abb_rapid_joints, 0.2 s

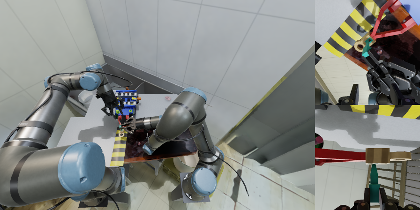R joints -39 -123 -130 54 125 160, 349 165 179, 3 95 -30, -99 -2 -14, 16. L joints -81 -86 -99 -110 78 -35, 370 170 290, -34 -27 -90, 72 -70 -6, 48. Camera -92 -51 951, 63 -4 -77, -4 -100 2
T_ROB_R: MoveAbsJ [-38.6,-123.1,-130.2,54.1,124.8,159.9], vmax, fine, tool0;
T_ROB_R: g_MoveTo 15.6;
T_ROB_L: MoveAbsJ [-80.7,-85.5,-99.1,-109.7,77.6,-34.8], vmax, fine, tool0;
T_ROB_L: g_MoveTo 48.1;

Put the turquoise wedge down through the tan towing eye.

T_ROB_R: MoveAbsJ [-38.6,-123.5,-130.2,54.2,124.7,159.9], vmax, fine, tool0;
T_ROB_R: g_MoveTo 0.0;
T_ROB_L: g_MoveTo 48.2;
